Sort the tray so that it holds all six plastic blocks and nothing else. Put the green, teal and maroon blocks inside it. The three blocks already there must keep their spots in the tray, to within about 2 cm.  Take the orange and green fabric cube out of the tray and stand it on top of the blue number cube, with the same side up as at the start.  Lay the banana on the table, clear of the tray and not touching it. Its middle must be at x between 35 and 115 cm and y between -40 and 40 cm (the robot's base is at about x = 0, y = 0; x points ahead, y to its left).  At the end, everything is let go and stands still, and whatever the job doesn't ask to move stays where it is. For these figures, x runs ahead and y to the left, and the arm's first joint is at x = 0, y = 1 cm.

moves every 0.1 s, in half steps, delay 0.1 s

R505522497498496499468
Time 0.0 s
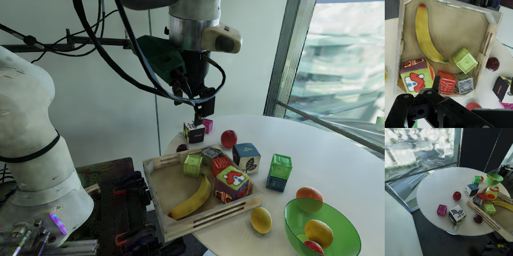C529 R497552358495597524445477580088e385460320

R508546492493492497468
R514574489491490498471
R517594484491486496480
R517586484491488498489
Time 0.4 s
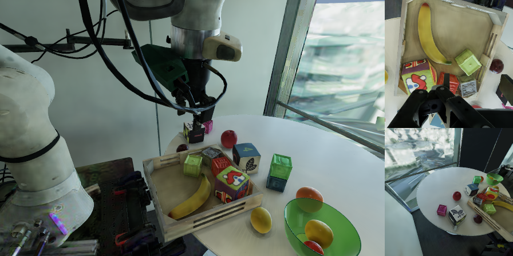C529 R498558358495597522443479580062e387458321

R516588482491486496500
R520590479491486496500
R516572482493488496500
R514576482491486496500
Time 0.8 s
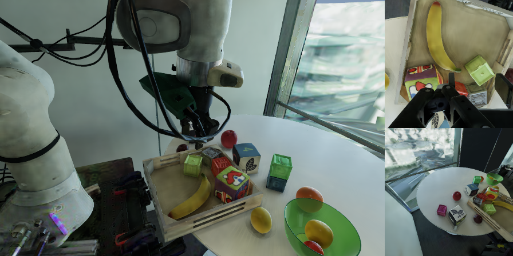C529 R500570356496598518439483578056e395456324

R516580482491486496500
R516586482488484494500
R516590482489482496500
R516586482489482496500
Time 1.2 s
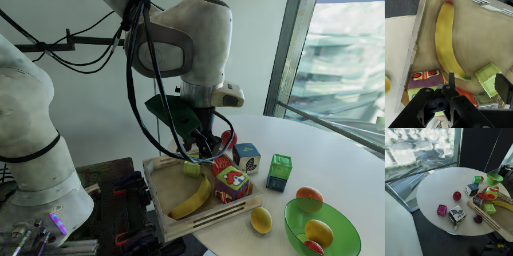C529 R502581354497599514435487575056e405453327

R516582482489482496500
R517574484488482494500
R513566485488484494500
R509546488491486496500
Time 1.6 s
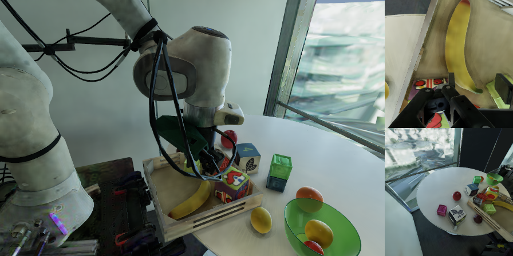C529 R504593352497600509430492571056e416452332

R507538488491488498500
R508532490493488496500
R508526492493488496500
R506524492493488496500
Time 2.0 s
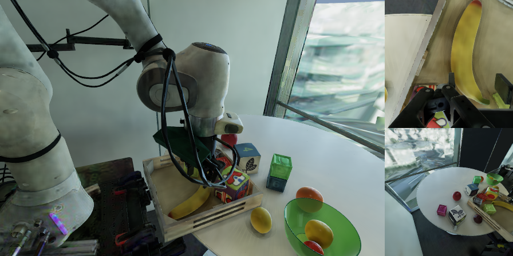C529 R505599351498600505427495568056e423453335

R504522493493486496500
R505522495493486496500
R503516495495488497500
R501516498495490497500
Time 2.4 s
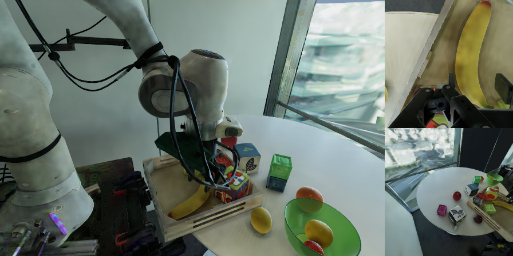C529 R506602350499600502424498565056e426453337

R501516498497492497500
R502512500497494497500
R500508500498494499500
R500504500
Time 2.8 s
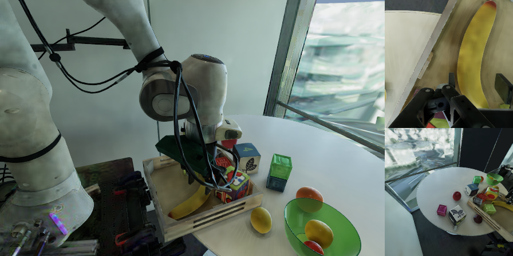C529 R506604350499600500423499564056e429453338

hold
hold
hold
hold
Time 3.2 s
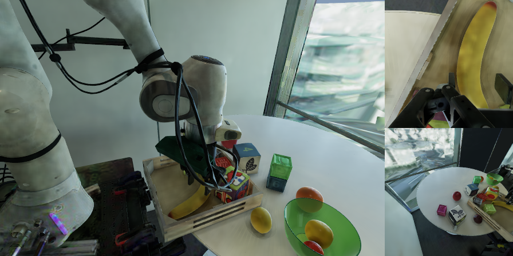C529 R506605350499600500422500563056e429454339

hold
hold
hold
hold
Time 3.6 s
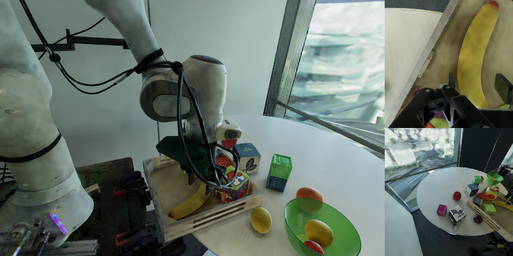C529 R506605350500600499421500562056e429454339

R500520500
R500540500
R500560500500498500500
R499576502
R499572504
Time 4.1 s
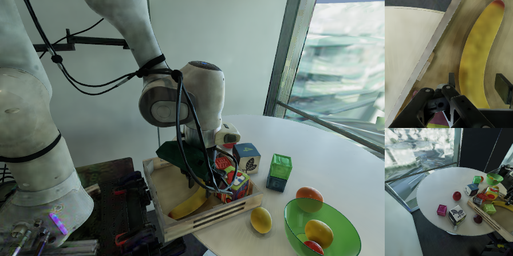C529 R507609350501600500420501561056e433455341

R501564504
R505542503500502502460
R509524502500502502460
R510508500502504500460
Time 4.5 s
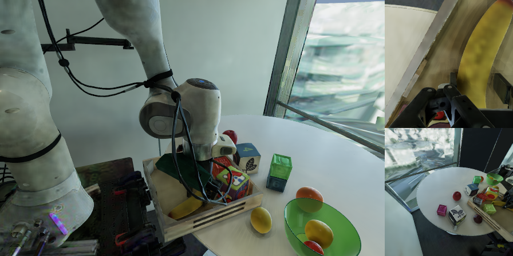C529 R505617350500600499420501560048e442458347

R510502498502504500460
R508500498502504500464
R506500499502504500465
R506488499502504500465
